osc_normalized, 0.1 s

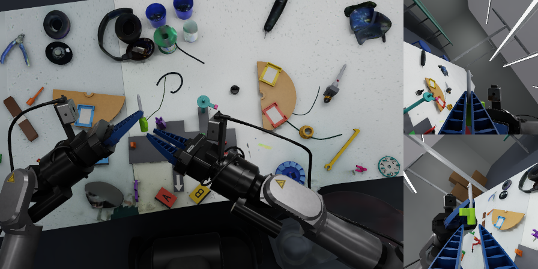R 350 32 259, 58 81 -6, 48 -40 -79, 24. L 395 63 275, 48 -86 17, -51 -12 85, 6. Camera 241 -57 859, 17 -2 -99, -11 -99 0

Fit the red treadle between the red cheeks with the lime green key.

[0.006, 0.009, -0.002, 0.007, -0.001, 0.012, 0.54, 0.000, 0.000, 0.000, 0.000, 0.000, 0.000, 1.00]
